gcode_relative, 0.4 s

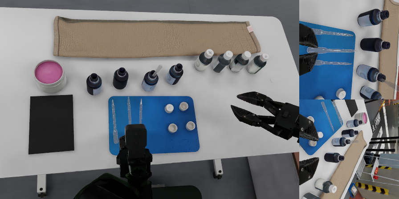R 403 -196 183, 57 67 -47, 76 -64 0, 36. L 342 101 52, 66 -6 -75, 0 -100 8, 10. Camera 147 209 855, 36 -20 -91, -8 -98 18

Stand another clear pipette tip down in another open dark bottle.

T1 G91 G1 X0.0 Y0.0 Z0.0 A0.0 B0.0 C0.0 S36.1
T2 G91 G1 X33.0 Y8.9 Z60.4 A-19.9 B14.9 C18.7 S0.0
